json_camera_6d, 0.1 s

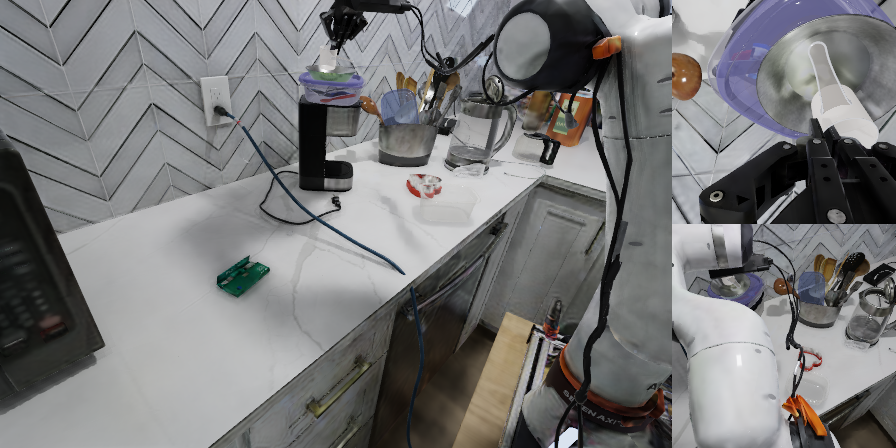R -2 -444 861, -30 55 78, -83 26 -50, 6. Camera 458, 5 -85 -53
{"arm": {"position": [-0.002, -0.444, 0.861], "rotation": [0.477, 0.795, -0.375, -0.827, 0.262, -0.498], "gripper": 0.006}}

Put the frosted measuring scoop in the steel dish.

{"arm": {"position": [-0.005, -0.434, 0.869], "rotation": [0.478, 0.794, -0.376, -0.825, 0.260, -0.502], "gripper": 0.000}}
